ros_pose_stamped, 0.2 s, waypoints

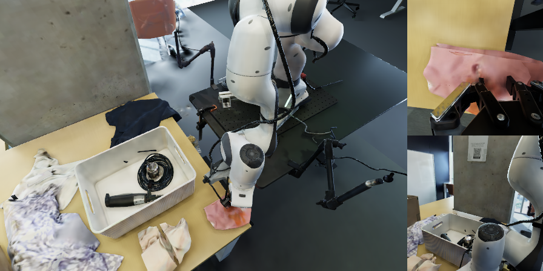R 428 294 33, 6 0 -100, -98 -19 -6, 40. Camera 669 495 868, -28 -53 -80, -88 47 0
pose: {position: {x: 0.4279, y: 0.2945, z: 0.0328}, orientation: {x: -0.770, y: 0.637, z: -0.021, w: 0.020}}
gripper: {position: 0.0395}

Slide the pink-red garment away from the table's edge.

pose: {position: {x: 0.4265, y: 0.2936, z: 0.0283}, orientation: {x: -0.770, y: 0.637, z: -0.019, w: 0.019}}
gripper: {position: 0.0000}
